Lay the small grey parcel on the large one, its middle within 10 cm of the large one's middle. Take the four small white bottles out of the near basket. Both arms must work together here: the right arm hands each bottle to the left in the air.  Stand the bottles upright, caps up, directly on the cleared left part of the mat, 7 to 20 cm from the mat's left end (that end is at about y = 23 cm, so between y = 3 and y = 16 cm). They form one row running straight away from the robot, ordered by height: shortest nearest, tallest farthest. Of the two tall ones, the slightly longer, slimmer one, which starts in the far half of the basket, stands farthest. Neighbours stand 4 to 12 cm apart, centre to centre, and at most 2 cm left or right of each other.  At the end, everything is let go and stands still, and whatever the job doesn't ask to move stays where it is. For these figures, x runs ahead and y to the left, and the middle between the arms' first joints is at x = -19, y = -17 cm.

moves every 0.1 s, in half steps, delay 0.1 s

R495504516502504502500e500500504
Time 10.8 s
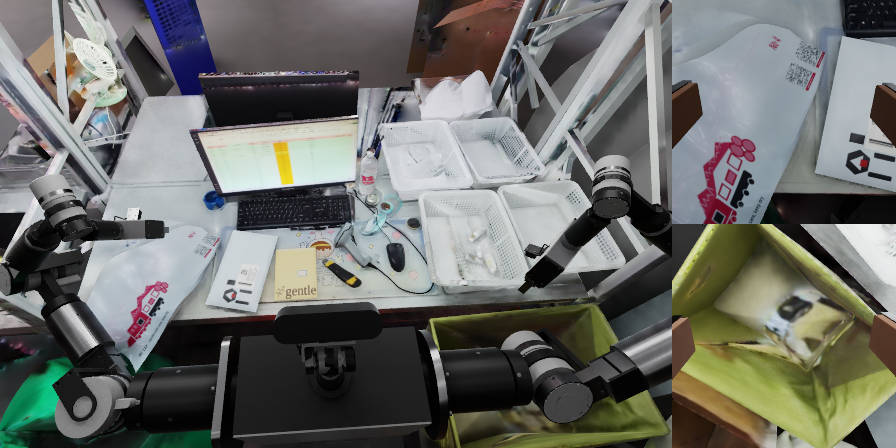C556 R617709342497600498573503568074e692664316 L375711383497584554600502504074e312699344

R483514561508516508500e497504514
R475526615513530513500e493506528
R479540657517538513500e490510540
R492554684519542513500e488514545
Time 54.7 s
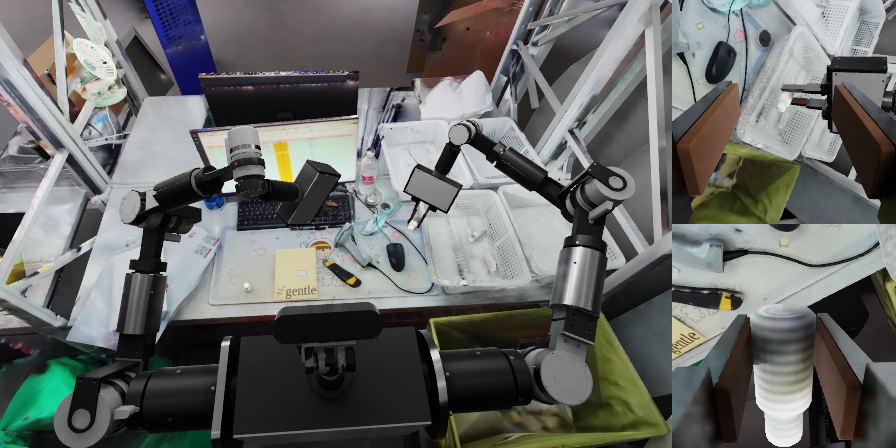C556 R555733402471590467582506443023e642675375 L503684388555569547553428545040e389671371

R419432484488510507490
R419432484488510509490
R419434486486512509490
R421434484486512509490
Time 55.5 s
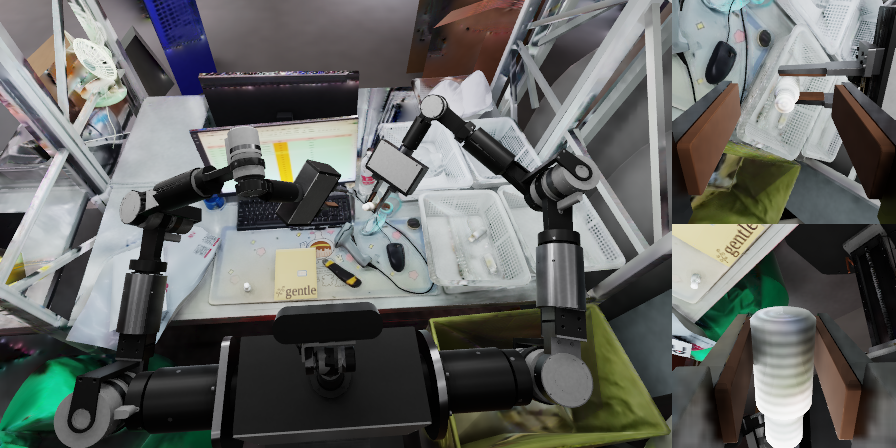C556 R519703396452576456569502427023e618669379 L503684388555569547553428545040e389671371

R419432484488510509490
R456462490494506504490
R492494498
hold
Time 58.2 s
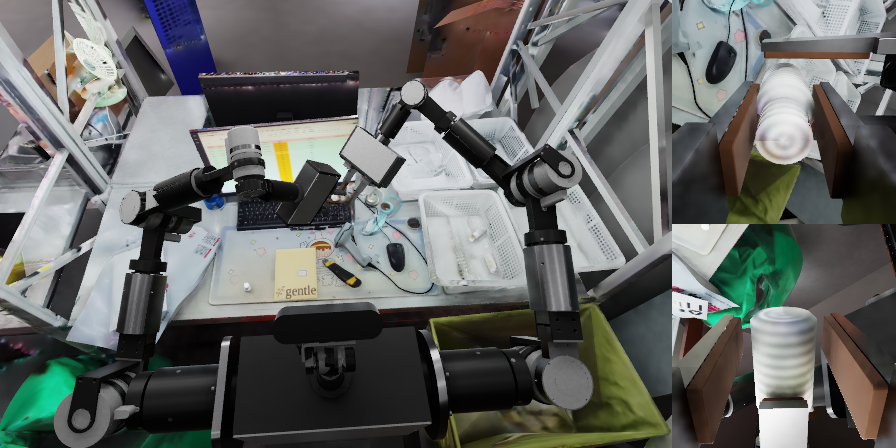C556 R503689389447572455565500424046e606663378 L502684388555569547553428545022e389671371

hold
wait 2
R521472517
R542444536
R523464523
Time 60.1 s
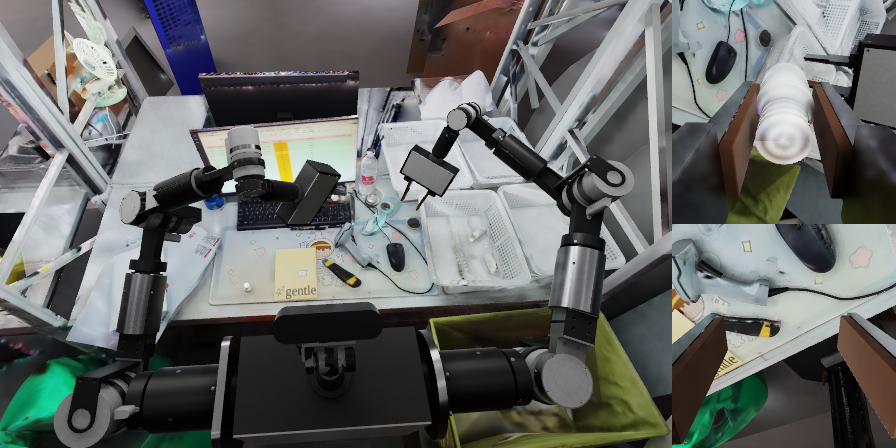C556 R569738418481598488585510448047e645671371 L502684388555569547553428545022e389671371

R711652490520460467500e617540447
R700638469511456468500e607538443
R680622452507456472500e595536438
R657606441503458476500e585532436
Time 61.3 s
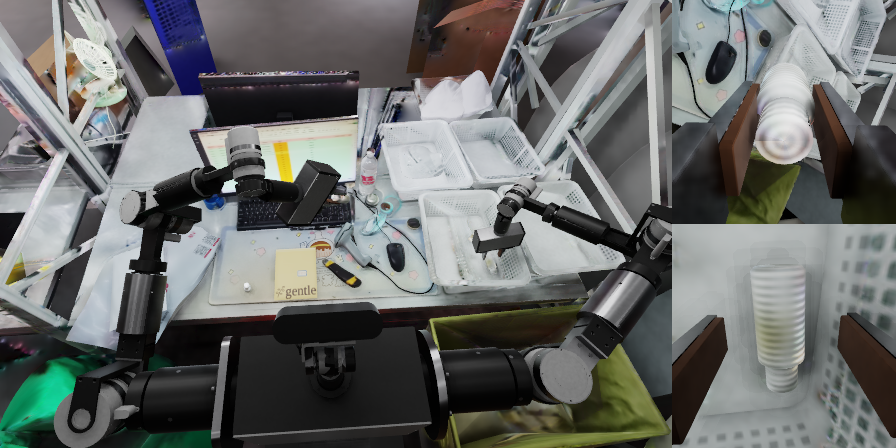C556 R636786400520598502598480507047e682685348 L502684388555569547553428545022e388673371

hold
L487514511498500502490e494510504
L456552538498498510490e473536513
L417604564493500522490e451568520
L380652575487502531490e431600521
L351694569482504537490e415624516
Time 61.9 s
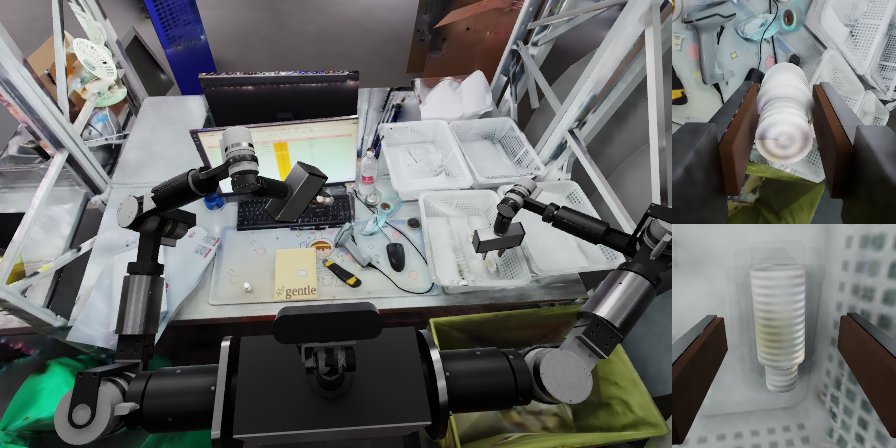C556 R636786400520598502598480507047e682685348 L485705400543580543564440548022e378686374

L332724546476508541490e406640504
L321740514470512543490e404644488
L323736478466516542490e407640472
L336714450464518538490e418626460
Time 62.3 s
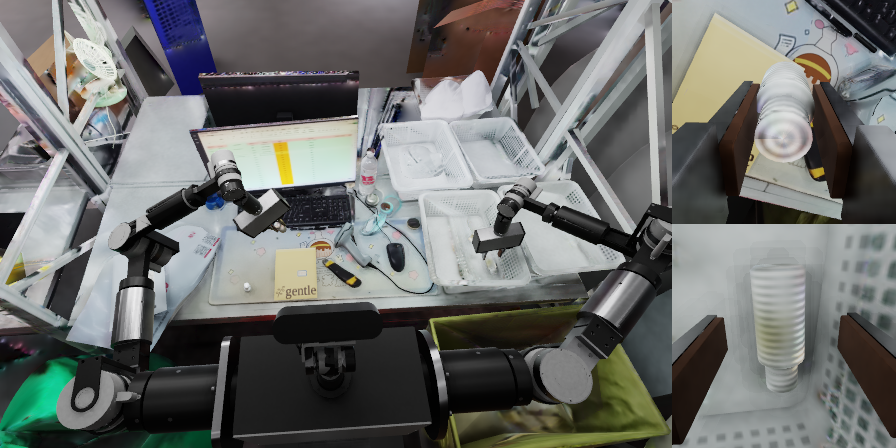C556 R636786400520598502598480507047e682685348 L446756404516597521583476549022e359714372

L361678436467518528490e428604455
L393630437473516521490e444578459
L438574457483510513490e469544475
L481526483494502504490e488516489
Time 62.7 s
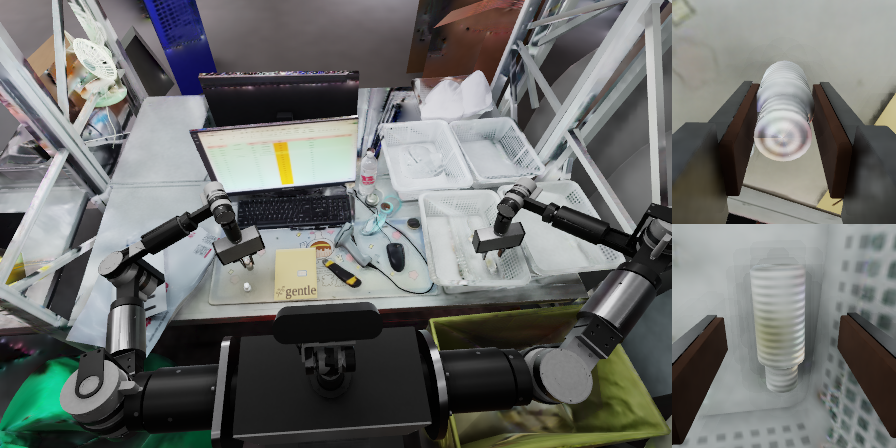C556 R636786400520598502598480507047e682685348 L423785392500600500591500542022e348731365

L496504498
hold
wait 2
R500508504500498500500 L500508500
R500516510500496500500 L500516500
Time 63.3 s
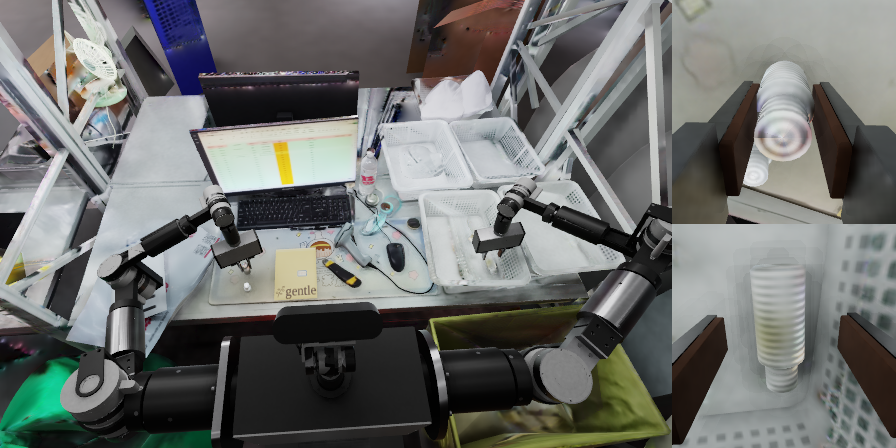C556 R636787400520598502598480508047e682685348 L422786392500600500591500542022e347733364

R504522506 L500514500
R506526500 L500510500
R506526500 L500510500
R506526500 L500510500
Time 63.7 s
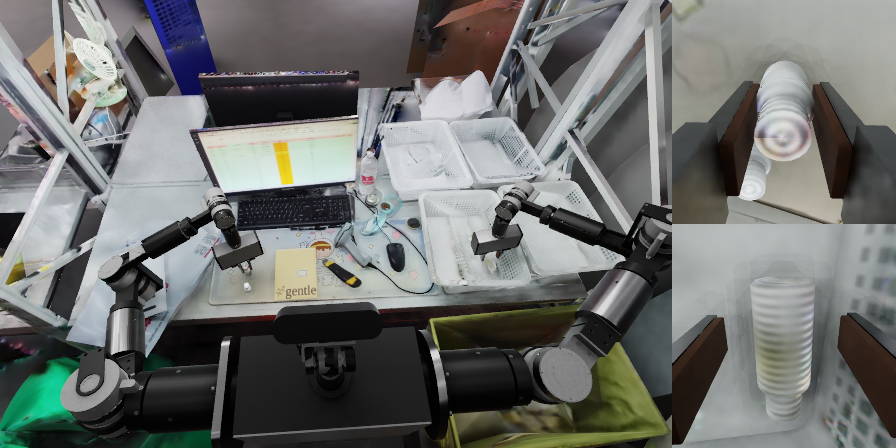C556 R637792401520598502597480509047e681687349 L422789392500600500591500542022e346735364

R504518500 L500506498
R502510500 L500506498
R502510500 L500508500
R502506500500500500460 L500506500500500500519
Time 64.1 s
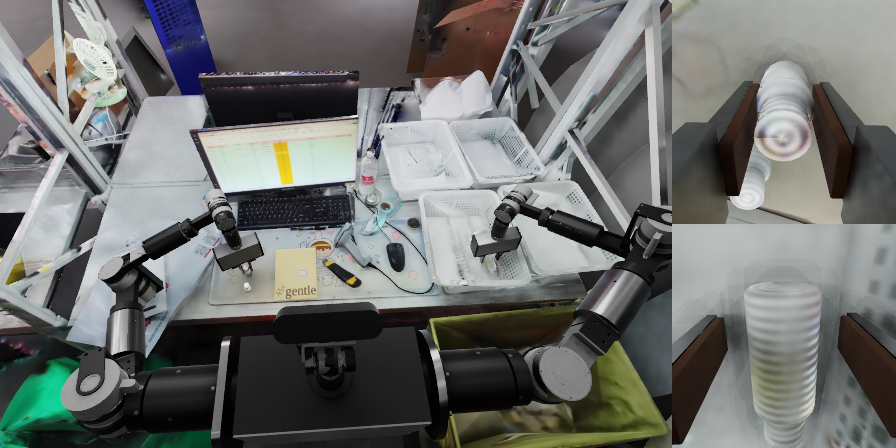C556 R638795401520598502597480509047e681689349 L422791392500600500591500542022e346735363

R500502500500500500460 L498502500500500500519
R500500500500500500475 L498500500500500500508
R500500500500500500476
R500500500500500500476
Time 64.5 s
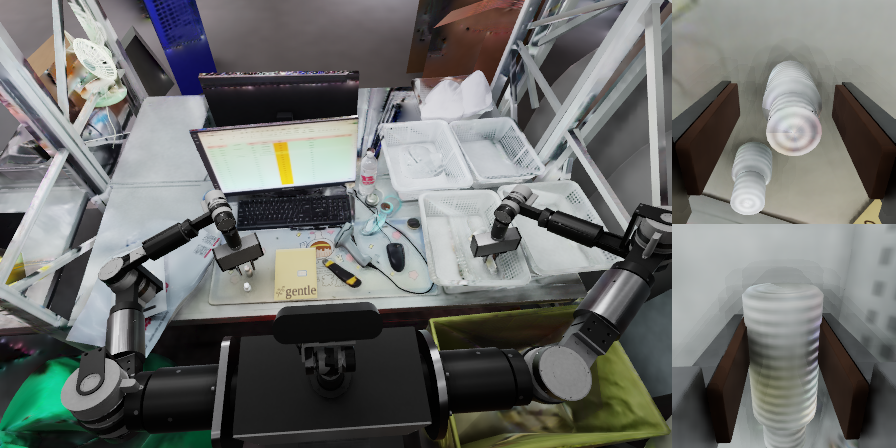C556 R638795401520598502597480509026e681688349 L422791392500600500591500542041e346734364

hold
R486456499 L500462500
R472414497498502502490 L502424500
R446416500494510506490 L520416503504498496504
R424430500490516508490 L534420502506498492500
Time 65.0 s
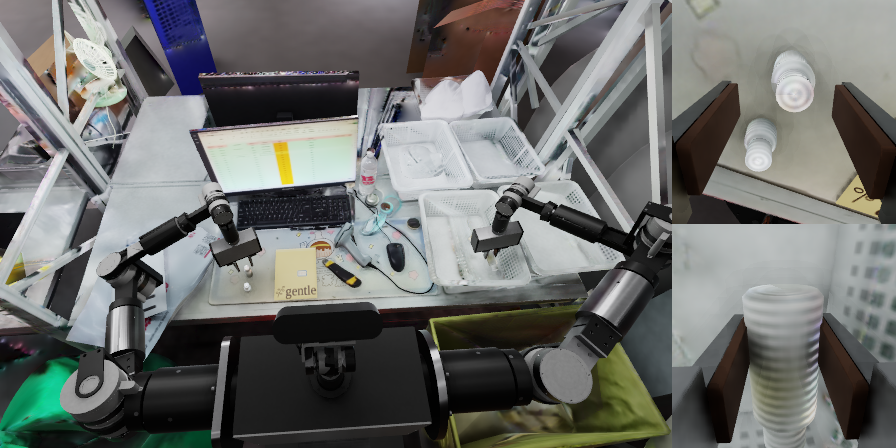C556 R631782400519598498598482506026e679684351 L424778392501600501590499543043e348730366

R416436500490518510490 L546428498509496488500
R414438500490520510490 L556432499509494486500
R414440498488518509490 L556434499509496486500
R414440498488518509490 L556434499509496486500
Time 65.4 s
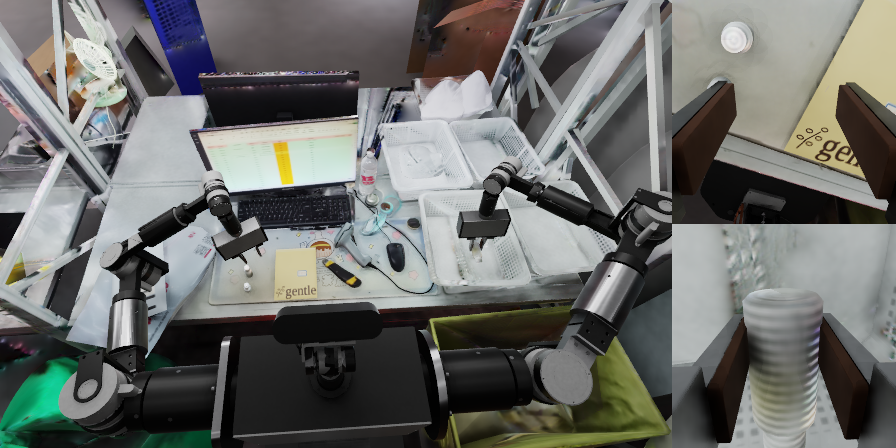C556 R612768399510599486599489493026e670680359 L435763391510599507588487545044e353723369

R414440498488518509490 L558434497509494486500
R414440498488518509490 L558434497511494486500
R414440498488520509490 L556432499509496486500
R414440498488518509490 L556432499509496486500
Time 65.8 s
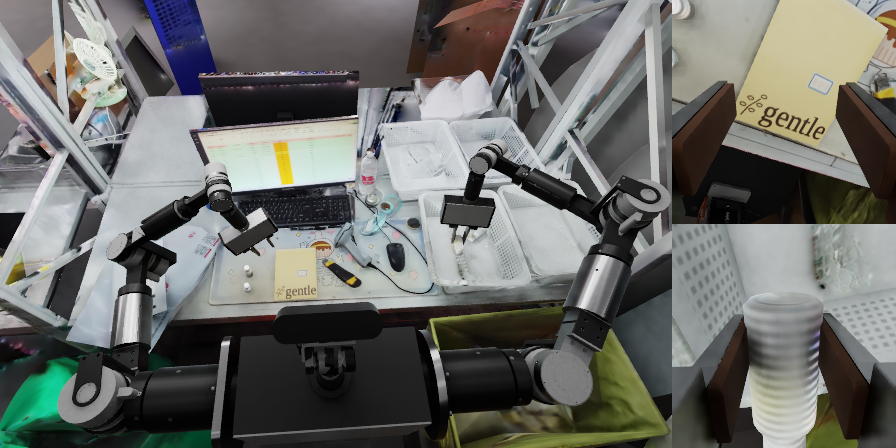C556 R593755398500597475598495478026e659677366 L448748391521597514585475547044e359716372

R414440498490518510490 L558434497509494486500
R414440498490520510490 L556434497509494486500
R414440496488518509490 L556432497509496486500
R414440496488518509490 L556432499509496486500
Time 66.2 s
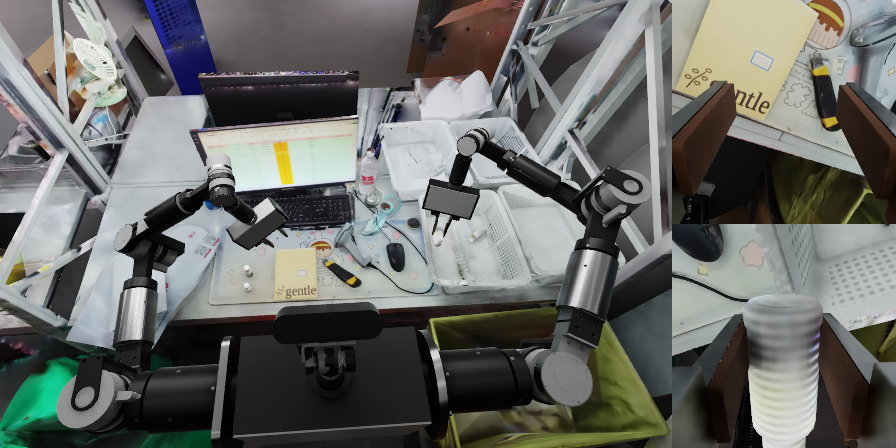C556 R574741398489594467594499465026e649674371 L460733390530593522579463548044e367708375

R414440498488518509490 L556434499511494486500
R414440498488518509490 L558434497511494486500
R412440496488520509490 L558432497509494486500
R414440496488520509490 L556432497509494486500
